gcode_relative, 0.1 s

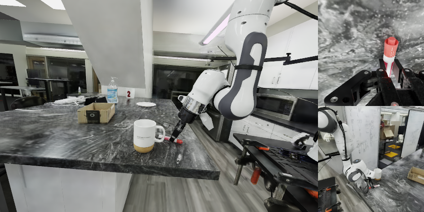R 536 -55 19, 37 -5 -93, 15 99 0, 16. Camera 503 425 273, 23 -95 -21, -97 -25 8

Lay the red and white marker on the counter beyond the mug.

G91 G1 X0.0 Y0.0 Z0.0 A0.0 B0.0 C0.0 S0.0
